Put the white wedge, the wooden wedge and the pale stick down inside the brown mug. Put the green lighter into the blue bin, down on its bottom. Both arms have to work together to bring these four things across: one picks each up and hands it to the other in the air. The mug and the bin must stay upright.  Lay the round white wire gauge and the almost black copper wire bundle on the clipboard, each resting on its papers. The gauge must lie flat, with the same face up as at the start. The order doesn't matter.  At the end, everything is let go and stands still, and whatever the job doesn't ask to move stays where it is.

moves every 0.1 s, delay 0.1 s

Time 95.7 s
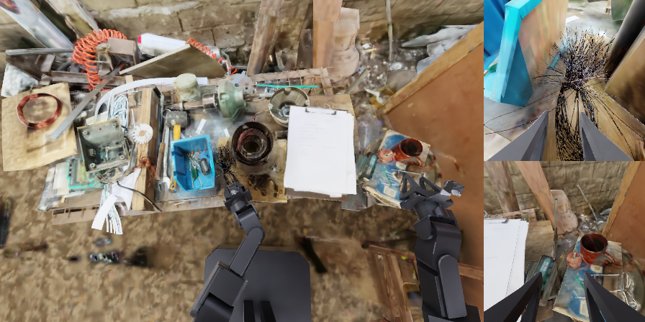C576 R631659281515543589599500484044e642652166 L489710286460547579589500546034e471682188

R496498499 Le494498505
R496497500 L501489496e490498505
R495497500 L502478494
R496497500 L505474494
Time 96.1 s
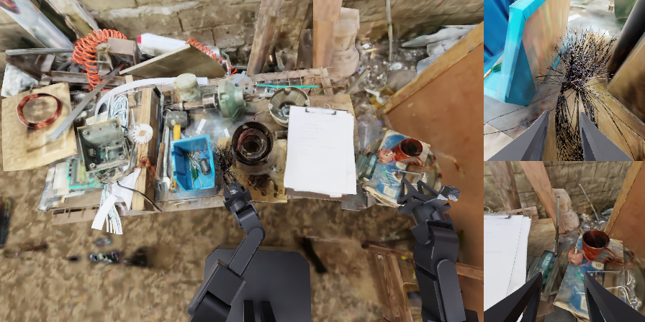C576 R630659280514543589599500485044e642653164 L488709285458549577589502547034e469681190

R497498500 L507480497503501499490
L505485497
L503486495
L503485496
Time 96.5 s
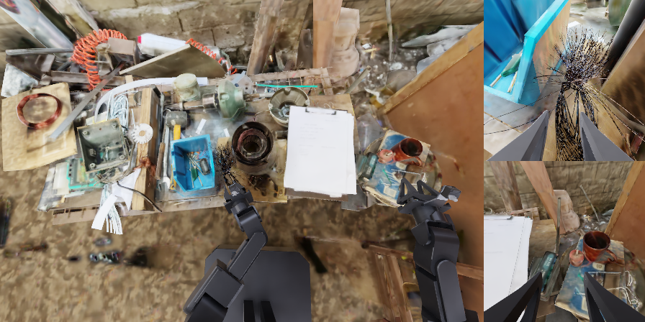C576 R630659280513542590599500485044e642653164 L489703283459549577589502546034e467681190

L504486497
L504488498
L503488499
L503488499
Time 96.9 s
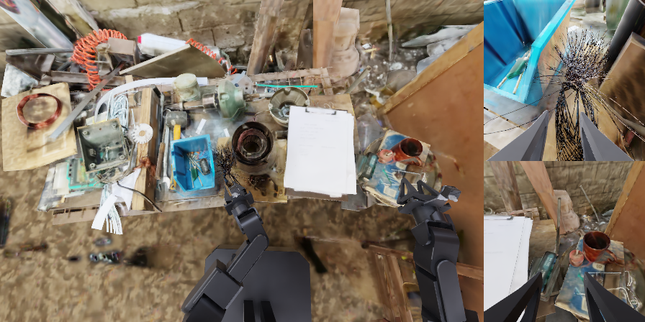C576 R630659280513542590599500485044e642653164 L490700282459548577589502546034e466680191

L503487499
L503488500
L502490502
L501492502
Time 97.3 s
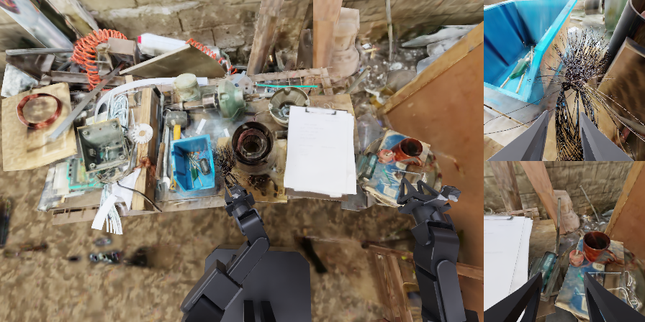C576 R629659280513542590599500485044e642653164 L490698281459548577589502546034e465680191

L501494502
L501494501
L501495501
L501495501
L502496501
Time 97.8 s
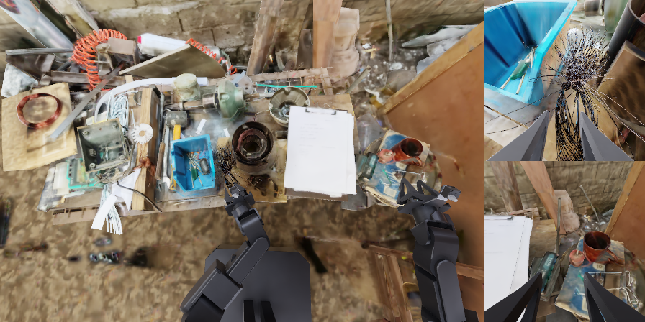C576 R629659280513542590599500485044e642653164 L490697281459548578589502546034e465680191

L501497501
hold
hold
hold
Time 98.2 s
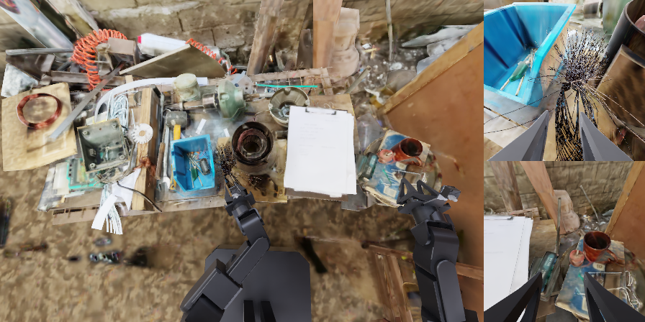C576 R629659280513542590599500485044e642653163 L491696281459547578589501546034e465680192

hold
R494499498501499505500 L501486495
R489499495501499510500 L502472490
R486498493502498512500 L504462492
R491502493501499507500 L504473496
R492503493500499508500 L507476495e507502497
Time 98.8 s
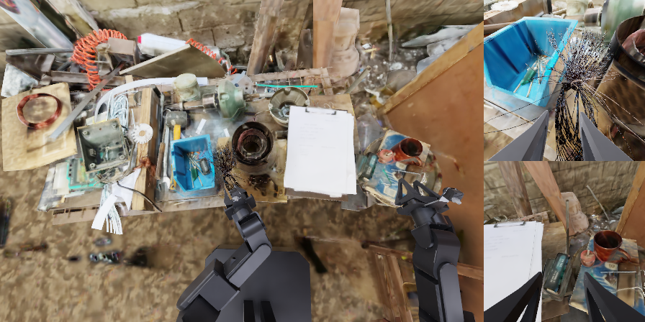C576 R625657279507541591599512488044e640656163 L491686278458547578589501546034e463679193

R487500493501498512500 L509473491e513503495
R488500491501499512500 L511472490500499496490
R484502489501498515500 L515479492500506496490
R481500488502497517500 L515485495500513498490
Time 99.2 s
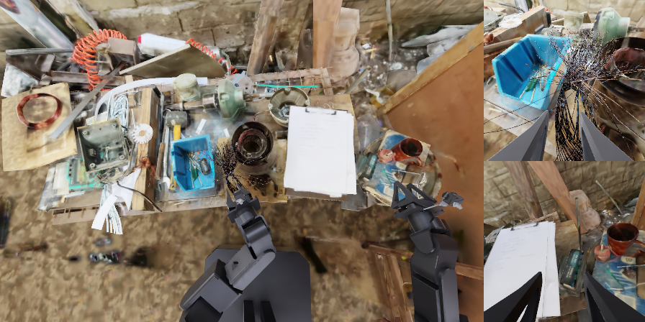C576 R620656276497539592596528491044e637659160 L495675276460546579590501544034e464679193

R480500487502498518500 L513488495500517499490
R480500487502498518500 L513490496500518500490e478498497
R480499488503497518500 L514489496501518500490e480498497
R482500489502497518500 L516491496500518498490
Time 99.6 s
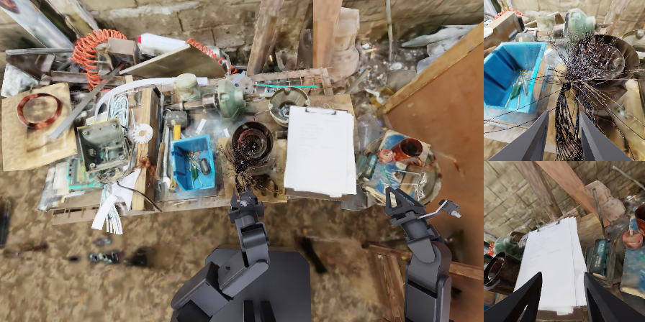C576 R611655272483533593585552497044e630665156 L501670275481548586598501521034e458678194

R482501490502498519500 L515491497501518500490
R481501492502498518500e473519492 L516492498501518500490
R480504493501498518500 L519489500502518500490
R480504494502498519500 L519489501502518500490
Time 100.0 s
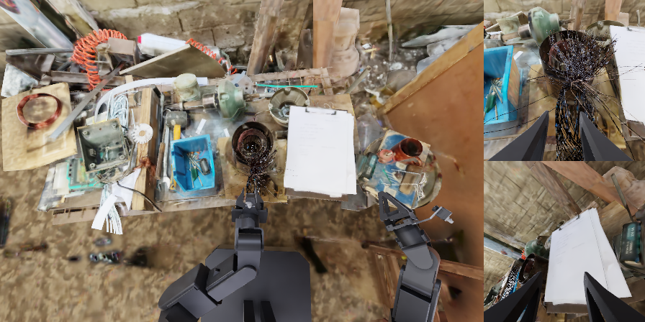C576 R603654270472523593568573502044e621672153 L509669274506549587600500493034e449676195

R479506495502497518500 L519492501501518500490
R478509496501497519500 L517492501501518500490
R476512500500498519500 L517492501501518500490
R476516502500498519500 L516492502502517501490
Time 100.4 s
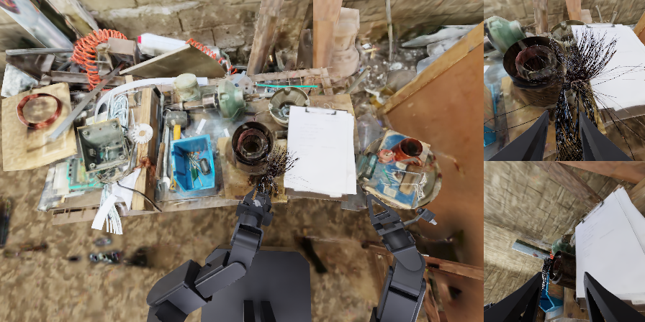C576 R592653268462509592546588510044e609678152 L518666274531548582594499465034e443671200

R475520505500498519500 L523492503502517502490
R475524508498498519500 L528494504503517503490
R474524508498497519500 L533496506504516504490e509492519
R474522509499497518500 L532501507503514505490e512492520
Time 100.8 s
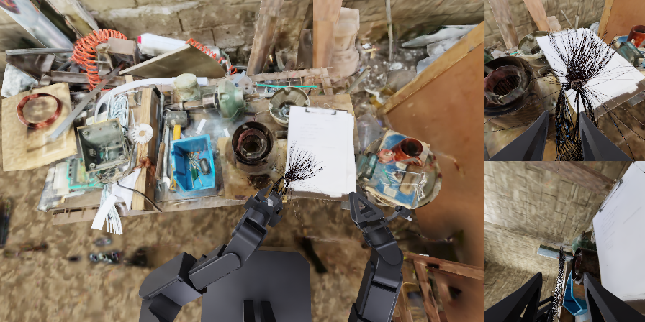C576 R582657270458495591521597515044e596683153 L529661274552545573580504441034e440666206

R481517508499497512500 L523502506501508503490
R482517508498497511500 L525499505501509503490
R482513508500497512500 L527501505502511503490
R480513509500498512500 L526500507502510503490
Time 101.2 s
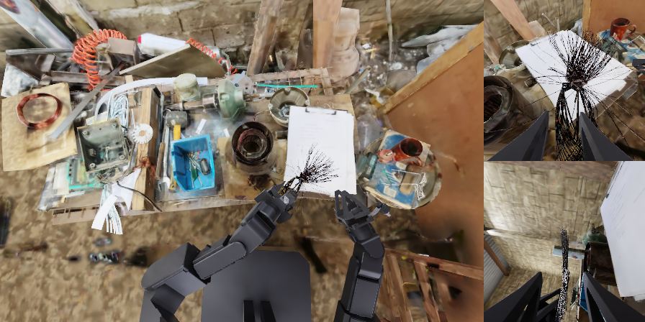C576 R575661272457486589502599517044e588685154 L539661275561545565569511428034e442663212

R486510507499498508500 L516502505500505502490
R494505505499498503500 L513502504500504501490
R499502504 L515503502500505501490
R499501504 L515501503500505501490
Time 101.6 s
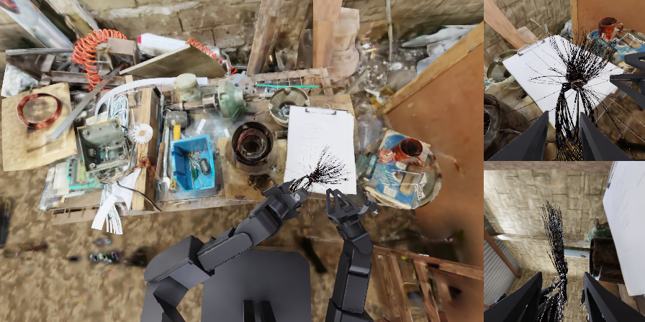C576 R571664273457482589494598517044e583686154 L545661276566546560561514422034e445660217

R499501503 L513500503500504501490
R499501503e511499502 L510501503500503501490
R499501502e512498501 L511501502500503501490
R501503501 L511501502500503501490
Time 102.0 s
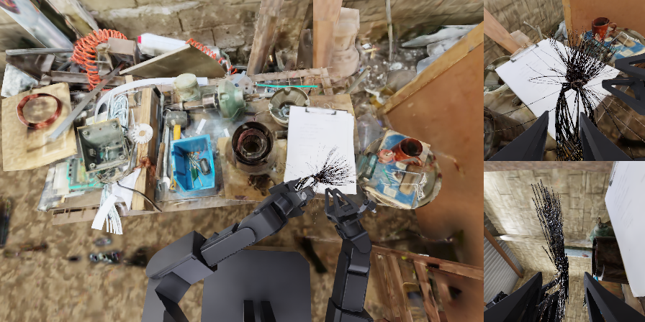C576 R570664274457481588492598517044e583686155 L549660277568546557556517419034e447658220

R503501501 L512500502500504500490
R502500501 L509501502
R502499500 L505502502
L504502501
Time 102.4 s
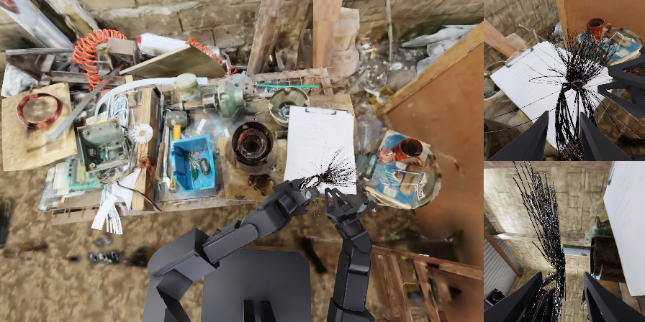C576 R570664274456482588493598517044e585685155 L552660277570546555553518417034e448657222

L504501501
L504501500
L503500500
hold
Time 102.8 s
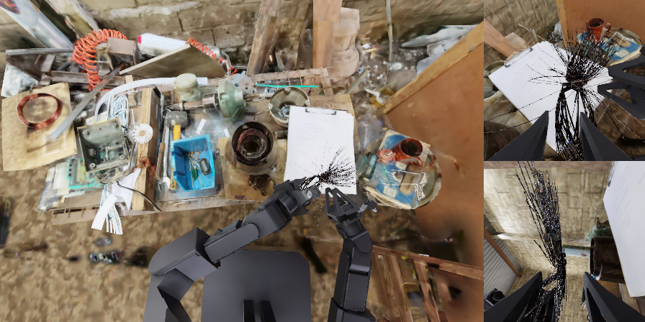C576 R571664274456482588493598517044e586685155 L552660277570546554553517417034e449657222

hold
hold
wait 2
R496499508499500500495
R492497514499500500495
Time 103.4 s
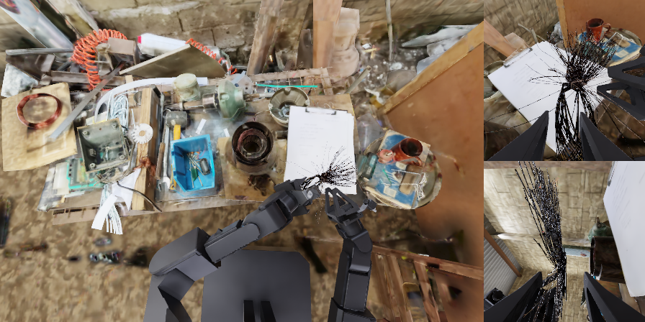C576 R570664274456482588493598516044e586685156 L553660277570546554553517417034e449657222

R491493517
R493497511
R494502508499500500493
R493502509499500500493
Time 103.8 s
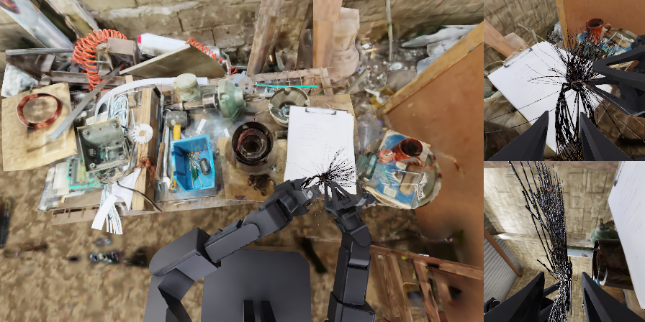C576 R569662279456482588493598517038e586685160 L553660277570546554553517417034e449657222

R493499510
R493498510e501499509
R492500509e501499508
R492501508
